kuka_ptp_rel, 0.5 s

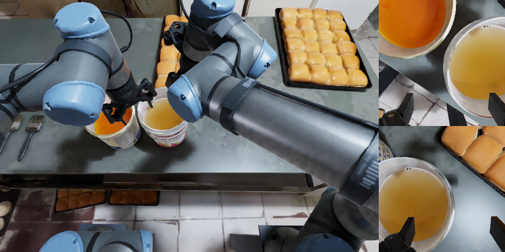R joints -43 -94 -103 -58 92 8, 482 24 247, 16 21 -96, 62 -78 -7, 88. L joints -88 -72 -117 -79 87 -37, 372 164 246, 4 -5 -100, 61 -79 6, 87. Camera 63 -1 753, 47 2 -88, 1 -100 -2

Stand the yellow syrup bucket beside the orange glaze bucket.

R: PTP_REL {A1 0.00, A2 -0.02, A3 -0.04, A4 -0.06, A5 0.08, A6 0.00}
L: PTP_REL {A1 -0.06, A2 -0.11, A3 0.22, A4 -0.10, A5 0.00, A6 -0.06}
L: GRIP(87.2)
